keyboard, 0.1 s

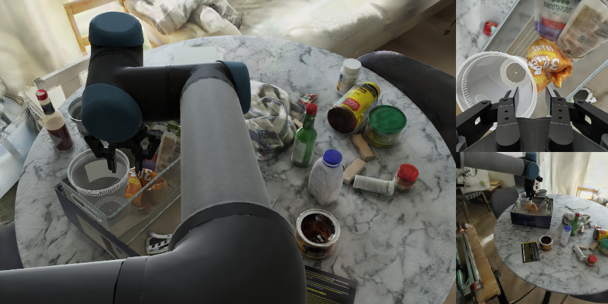R -197 638 520, -12 99 -5, 99 13 6, 36. Camera 806, 0 76 65, 100 0 0

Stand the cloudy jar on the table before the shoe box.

> f1 x4
